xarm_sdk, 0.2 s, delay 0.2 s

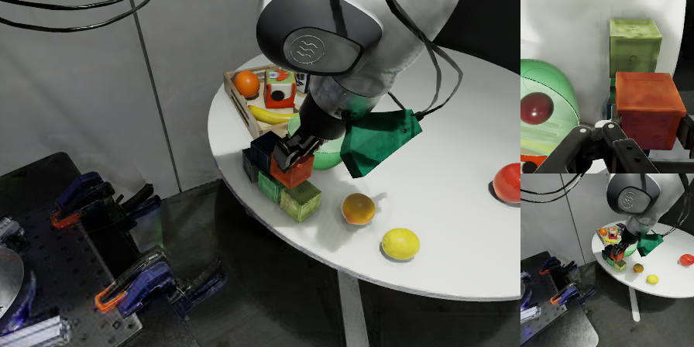R 484 -116 122, -1 36 -93, -100 2 2, 51. Camera 158 -384 511, 47 52 -71, 74 -67 1
arm.set_servo_cartesian([484.0, -115.7, 121.8, 178.9, 20.9, -91.4])
arm.set_gripper_position(493)

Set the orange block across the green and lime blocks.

arm.set_servo_cartesian([490.9, -111.1, 103.3, 179.8, 21.7, -91.5])
arm.set_gripper_position(117)
